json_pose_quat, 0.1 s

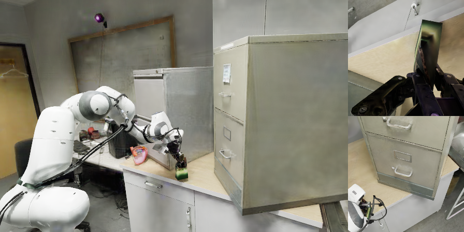R 690 -34 120, 25 -25 -94, 42 90 -13, 20. Camera -170 -598 659, 80 55 -23, 56 -83 -5
{"arm": {"position": [0.690, -0.034, 0.120], "rotation": [0.149, 0.202, 0.963, -0.101], "gripper": 0.020}}

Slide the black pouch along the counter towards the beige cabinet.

{"arm": {"position": [0.729, -0.058, 0.102], "rotation": [0.178, 0.271, 0.938, -0.124], "gripper": 0.000}}
